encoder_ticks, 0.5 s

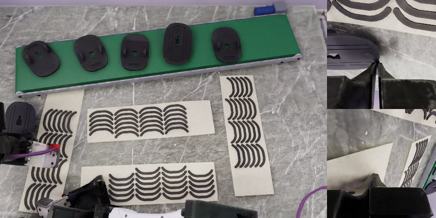R joints 85 127 82 -16 36 -34, 159 151 14, 62 34 -71, 69 18 70, 0. L joints 11 72 34 -37 3 105, 235 377 33, 27 0 -96, -96 7 -27, 4. Camera 2 -5 863, 39 -1 -92, 3 -100 2
3010,3490,2983,1866,2454,1659,0,2177,2870,2437,1630,2078,3239,4

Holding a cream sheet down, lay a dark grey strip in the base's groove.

3006,3496,2980,1858,2439,1664,0,2179,2861,2430,1637,2098,3248,0
